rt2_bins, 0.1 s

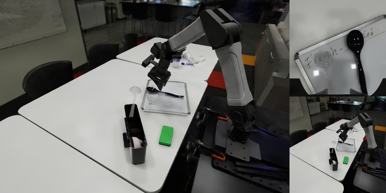R 376 -229 123, 31 -17 -94, -12 -98 14, 43. Camera 152 490 591, 34 -74 -58, -90 -43 1

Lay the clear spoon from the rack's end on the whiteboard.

0 125 139 130 124 122 119 106
